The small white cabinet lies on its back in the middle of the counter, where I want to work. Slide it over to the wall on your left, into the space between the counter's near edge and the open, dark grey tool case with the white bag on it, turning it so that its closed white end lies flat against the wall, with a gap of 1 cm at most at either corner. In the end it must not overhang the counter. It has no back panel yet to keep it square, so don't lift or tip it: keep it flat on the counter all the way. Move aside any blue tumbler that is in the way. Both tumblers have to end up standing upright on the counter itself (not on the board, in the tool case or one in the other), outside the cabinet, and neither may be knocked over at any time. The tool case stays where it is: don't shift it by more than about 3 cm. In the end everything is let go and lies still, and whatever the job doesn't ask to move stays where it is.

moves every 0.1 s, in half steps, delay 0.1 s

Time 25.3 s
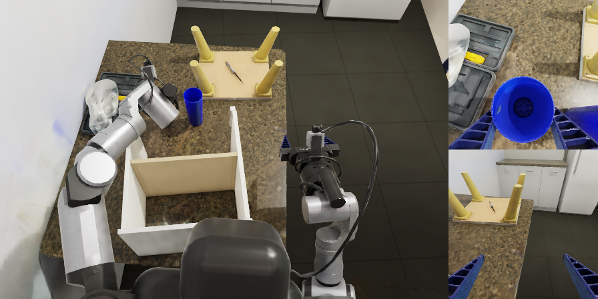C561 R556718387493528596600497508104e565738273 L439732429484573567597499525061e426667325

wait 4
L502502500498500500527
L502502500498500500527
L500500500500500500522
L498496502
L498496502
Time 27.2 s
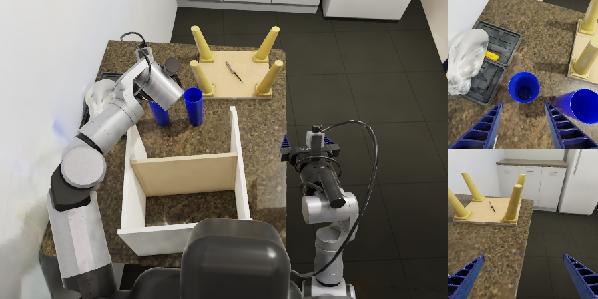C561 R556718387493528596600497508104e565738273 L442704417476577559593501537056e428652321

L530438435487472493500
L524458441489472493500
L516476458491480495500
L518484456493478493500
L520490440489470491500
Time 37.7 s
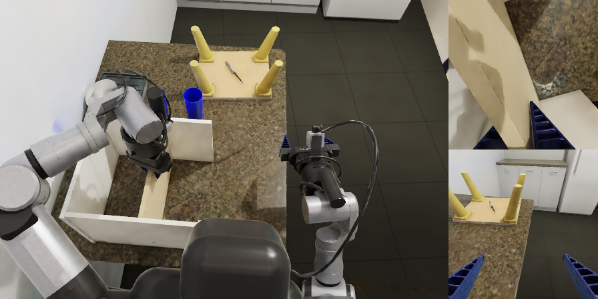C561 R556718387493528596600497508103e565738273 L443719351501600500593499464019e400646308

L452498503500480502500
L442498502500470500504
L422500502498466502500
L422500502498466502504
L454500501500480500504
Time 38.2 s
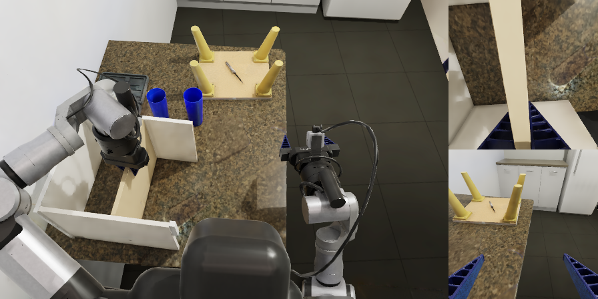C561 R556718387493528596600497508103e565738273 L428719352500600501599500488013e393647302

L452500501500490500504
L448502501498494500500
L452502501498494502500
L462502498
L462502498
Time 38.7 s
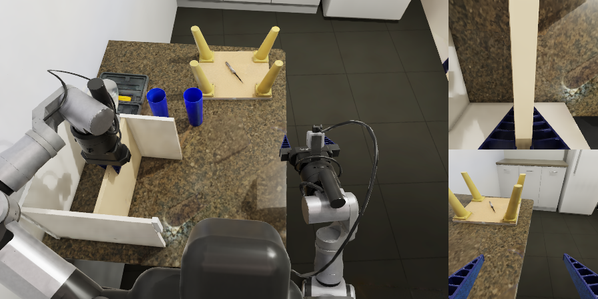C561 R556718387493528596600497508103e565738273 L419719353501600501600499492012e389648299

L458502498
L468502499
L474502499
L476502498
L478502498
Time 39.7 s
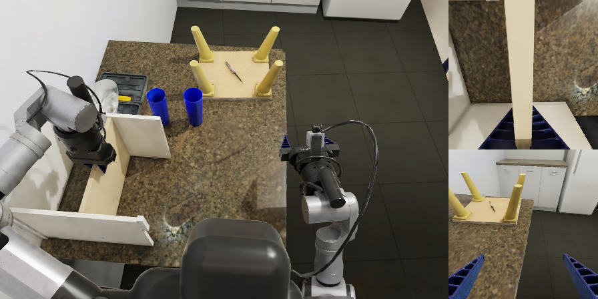C561 R556718387493528596600497508103e565738273 L409719354501600501600499492012e387648296

L488502497
L490502497
L492502497
L492502497
L494502497
L494502497
L494502497
L494502497
L494502497
L494502497
L494502497
L494502497
L494502497
L494502497498498500536
L494502497498498500536
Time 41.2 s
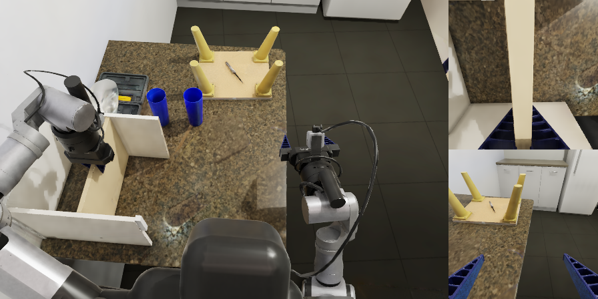C561 R556718387493528596600497508103e565738273 L408719354500600500600500493024e387648296

L498500498500498500524
L500498498500500500505
hold
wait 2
L502480500
L502460500
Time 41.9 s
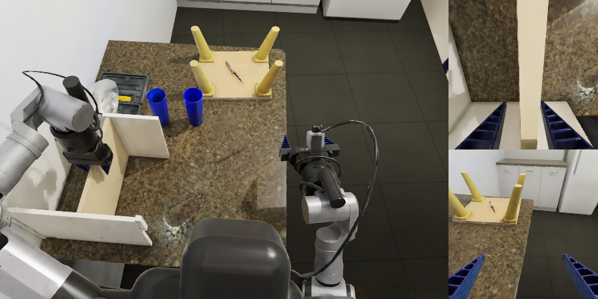C561 R556718387493528596600497508103e565738273 L407718353500600500600500494047e388647296

L504438504
L506426503
L507418505
L507414505
L507426505
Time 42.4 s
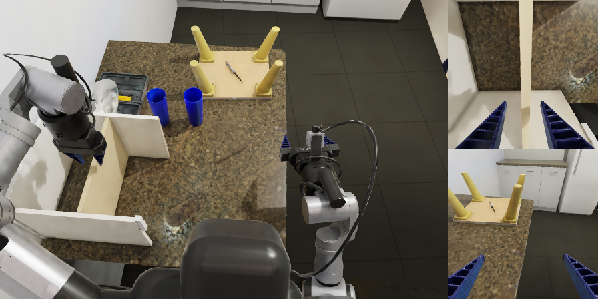C561 R556718387493528596600497508103e565738273 L408699353500600499600500493047e391643296

L504438504
L502466502e516478496
L502490504e508484495
hold
hold
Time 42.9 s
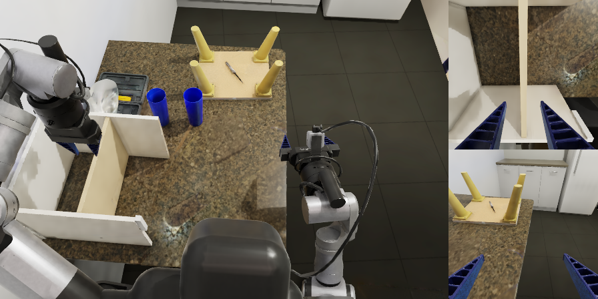C561 R556718387493528596600497508103e565738273 L408692353500600500600500494047e394639297

hold
hold
hold
hold
hold
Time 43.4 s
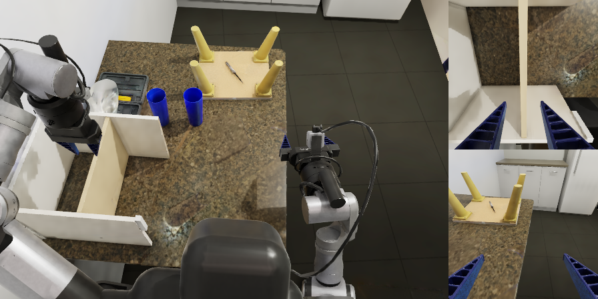C561 R556718387493528596600497508103e565738273 L408692353500600500600500494047e394639297

hold
hold
hold
hold
hold
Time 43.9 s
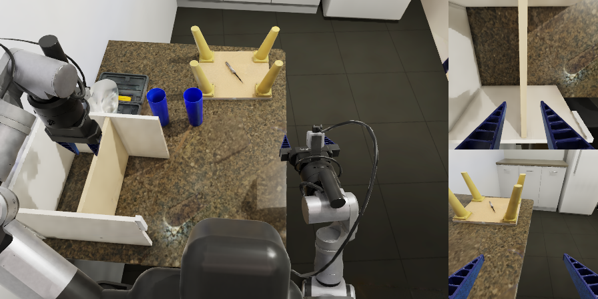C561 R556718387493528596600497508103e565738273 L408692353500600500600500494047e395639297

hold
hold
hold
hold
hold
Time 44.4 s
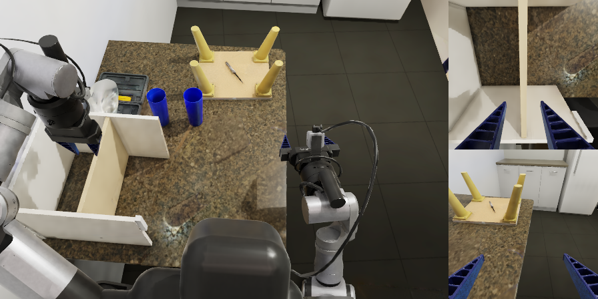C561 R556718387493528596600497508103e565738273 L408692353500600500600500494047e395639297

done
